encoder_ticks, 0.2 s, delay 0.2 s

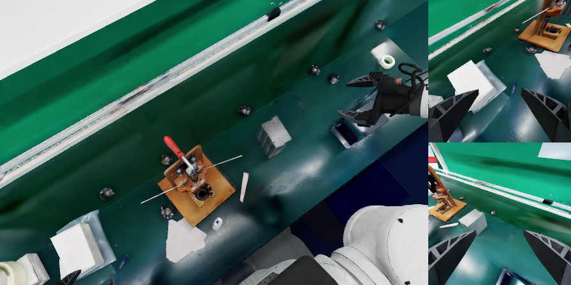R joints 8 37 -27 -92 51 -3 56, 260 -516 234, 71 41 -58, 51 -86 2, 89. L joints 125 -77 -127 -120 20 17 -75, 266 316 117, 51 -38 -77, -70 -71 -11, 90. Camera 148 12 975, 28 -19 -94, -57 -82 0
2137,2472,1741,1004,2629,2012,2681,89,3472,1175,607,679,2278,2237,1198,90

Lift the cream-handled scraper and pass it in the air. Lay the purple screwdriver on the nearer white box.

2137,2472,1741,1004,2629,2012,2681,89,3489,1191,718,683,2356,2192,1228,90
